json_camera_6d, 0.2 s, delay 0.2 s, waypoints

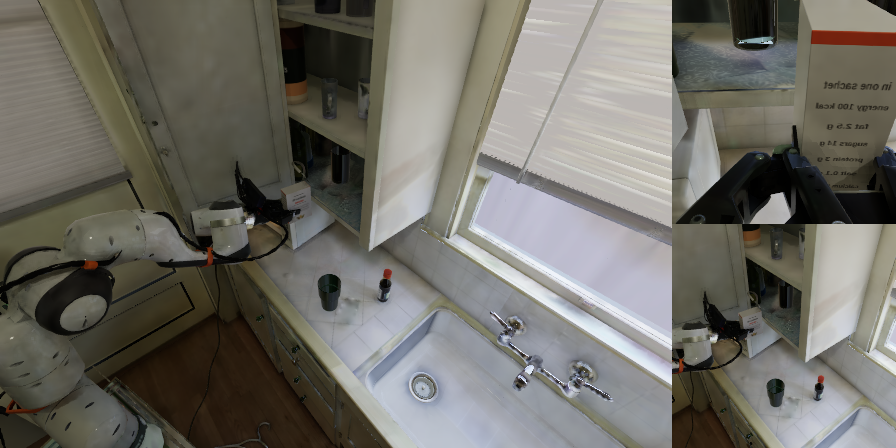R -150 -55 1113, 79 -16 59, 57 54 -62, 37. Camera 1074, 0 -75 -66
{"arm": {"position": [-0.150, -0.055, 1.113], "rotation": [0.219, -0.823, -0.524, 0.570, 0.544, -0.616], "gripper": 0.037}}

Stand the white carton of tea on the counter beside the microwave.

{"arm": {"position": [-0.145, 0.055, 1.186], "rotation": [0.219, -0.813, -0.539, 0.529, 0.563, -0.635], "gripper": 0.000}}
